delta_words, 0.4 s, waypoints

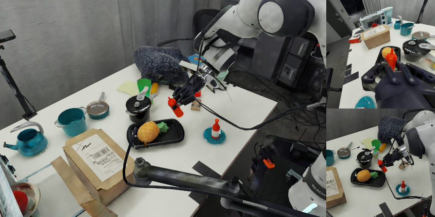R 42 607 755, -72 49 -50, -44 23 87, 28. Camera 747, 0 64 77, 100 0 0

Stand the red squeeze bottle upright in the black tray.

R left 1 down 19 near 62 tipnear 2 ccw 13 tipleft 17 close 27
